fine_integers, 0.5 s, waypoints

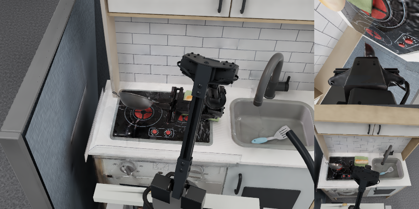R 303 69 137, 29 91 -30, -85 10 -52, 3. Camera -405 -10 900, 68 9 -73, 12 -99 -1
30294,6929,13656,-15112,11515,4639,263

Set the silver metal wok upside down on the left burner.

30314,6855,13528,-7720,19164,11612,0
